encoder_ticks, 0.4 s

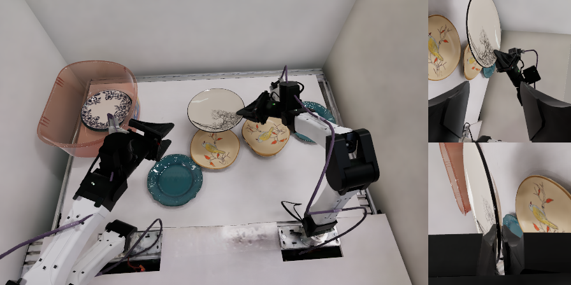R joints 9 100 62 4 -40 62, 415 -104 177, 53 72 -45, -19 -41 -89, 4. L joints -26 45 43 -18 1 -83, 267 147 291, 86 -39 -34, 26 -26 93, 63. Camera -133 32 940, 49 -3 -87, -6 -100 0
2154,3187,2751,2090,1598,2751,4,1752,2555,2533,1845,2064,1106,63

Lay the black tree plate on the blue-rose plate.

2249,2950,2630,2102,1715,2847,0,1752,2555,2534,1845,2064,1106,64
